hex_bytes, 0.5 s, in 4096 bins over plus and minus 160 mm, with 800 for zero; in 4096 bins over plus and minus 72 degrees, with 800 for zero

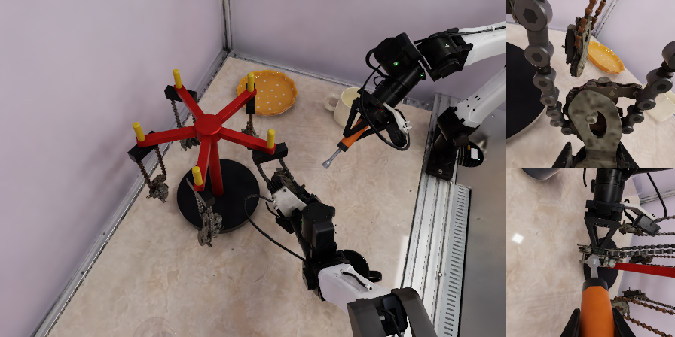R 224 658 527, -63 62 -47, -65 -75 -11, 24. L 90 766 446, -23 27 94, 79 -51 34, 35. Camera 885, 0 83 55, 100 0 0

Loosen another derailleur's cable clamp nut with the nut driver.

8067F47FC7FD807802FFF81774B7FA8637FD945FE7
